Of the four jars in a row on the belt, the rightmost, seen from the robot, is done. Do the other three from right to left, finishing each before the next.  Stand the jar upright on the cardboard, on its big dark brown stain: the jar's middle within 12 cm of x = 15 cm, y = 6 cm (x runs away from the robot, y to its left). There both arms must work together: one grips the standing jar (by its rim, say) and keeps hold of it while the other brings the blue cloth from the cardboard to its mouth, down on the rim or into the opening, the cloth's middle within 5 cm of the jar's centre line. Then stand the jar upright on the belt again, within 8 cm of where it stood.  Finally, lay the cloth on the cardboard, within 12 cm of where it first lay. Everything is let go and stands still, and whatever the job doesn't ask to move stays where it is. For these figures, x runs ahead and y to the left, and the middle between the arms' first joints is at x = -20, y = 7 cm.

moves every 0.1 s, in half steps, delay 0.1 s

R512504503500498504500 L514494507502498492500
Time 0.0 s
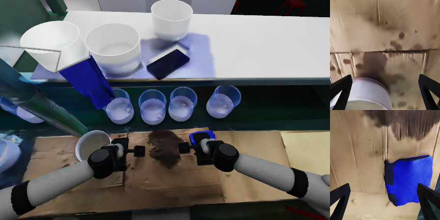C561 R549665286499600502493498600089e607578234 L459668279499600498506498400089e407580226

R522510503497496510500 L523490513503496486500
R543516512497494516500 L549478523503494472490
R558522511495492520500 L565472525504492462490
R566524509493492520500e506472464 L580464536508492454485e500494504
R566524509493492522500e503480476 L586464534507490450491e502494508
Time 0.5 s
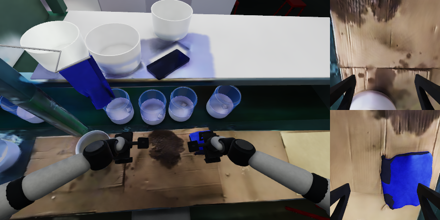C561 R556667289489599500488498599089e610574228 L468663286517599503509501400079e406582226

R560522511495492522500 L584458548509488450486
R559518519497492522500 L585452556513488451491
R560526511495492522500 L588462545509488448486
R558530505493490522500 L588466543505488448491
R548528504493490520500 L584464548507488448486e511538527
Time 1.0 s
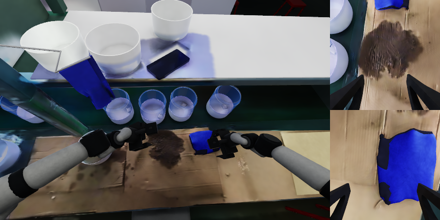C561 R574672293468595495480498598089e611573225 L493649298561578515519504402054e407586229

R538530504493492520500 L582466548509488448491e513546527
R504538496493494514500 L578474550507488450487
R484544491496496506500 L577474554509488450492
R476530493 L581484562504488470500
R486514497 L588486571499488488500
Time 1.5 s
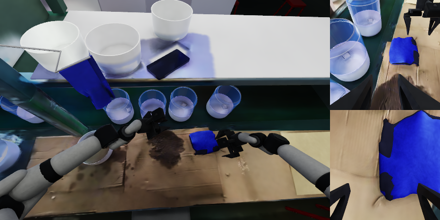C561 R580678294459591491476499597089e611579228 L513641312585545528530503405034e412600237

R494506498 L592484585500488494500
R496506498 L589484591502488492500
R496506498 L580502586500488496500
R496506500 L574504580500490498500
R496506498 L559508557498492502500
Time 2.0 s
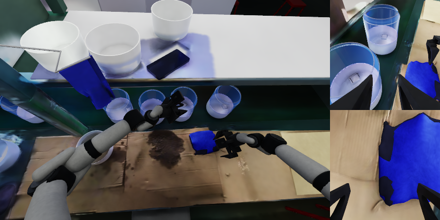C561 R579679294459591490475499597089e611580228 L533639333584540536540500408034e429612253

L544516538496496508500
L521516517498498506500
L506510504
L498510498
L498510498
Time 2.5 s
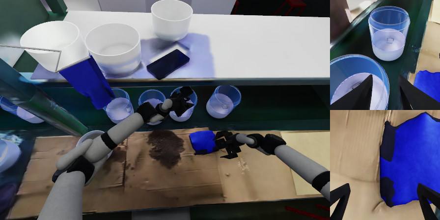C561 R579680293459591490475500597089e611580228 L540640340582542539543500410034e439613259

L498508498
L498508498
L498506498
L498504500
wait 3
R490512497500498500487 L508510506498500506500
R482526495500498500487 L515520513493500512500
R470544490498496500470 L523528513491500516500
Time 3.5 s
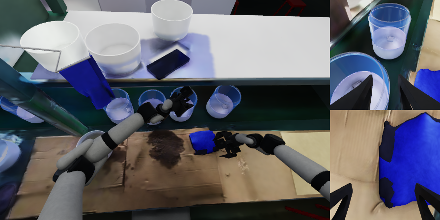C561 R578681294459591490474499597079e611581229 L540643340580545539543500410034e441613260

R467554488498496500478 L529520512493502514500
R469548488498496500484 L528524507493502512500
R481540487 L522526505493502512500
R490532491 L514516501496502508500
R492532492 L508502498
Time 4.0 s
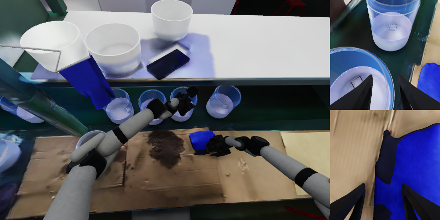C561 R571690293459591489471498596049e610588232 L544649343574556536544500410034e448611264

R496522492 L504496498
R499514490
R501512490496502500460 L504500498498502500466
R501512490496502500460 L502500498498502500466
R505512484496500498467 L502500500500500500480
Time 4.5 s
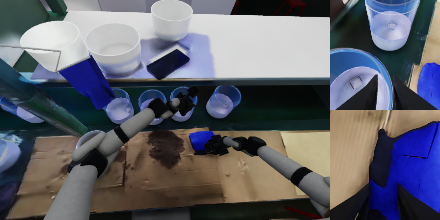C561 R570692293459591490471497596026e610589233 L545649343574557535543500410015e449611264

R503512488498502498484 L502500500500500498490
R503514486496502498492 L502500500500500498490
R503512484496502498492 L500498500500500500490
R503510484496500500492
R505510486
